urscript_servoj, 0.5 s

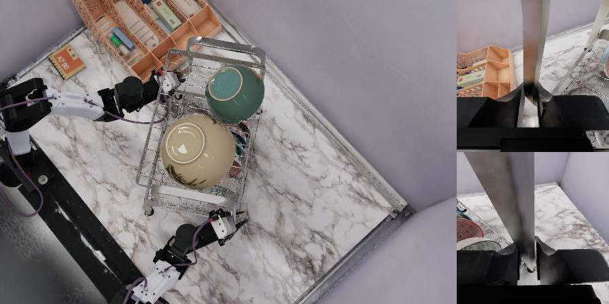R joints 16 78 20 51 31 2, 369 -282 144, 96 -26 -13, -26 -96 3, 19. L joints -22 110 57 43 -15 11, 511 152 138, 98 -13 -17, -17 -96 -23, 21. Camera 222 -401 1592, 16 19 -97, 75 -66 0
servoj([0.2798, 1.3667, 0.3543, 0.8883, 0.5447, 0.0379]) # right
rq_move(197) # right
servoj([-0.3824, 1.9138, 0.9922, 0.7466, -0.2554, 0.1874]) # left
rq_move(191) # left

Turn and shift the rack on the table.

servoj([0.2826, 1.3537, 0.3339, 0.9063, 0.5002, 0.0517]) # right
rq_move(236) # right
servoj([-0.3724, 1.9434, 1.0057, 0.8061, -0.2501, 0.2171]) # left
rq_move(221) # left
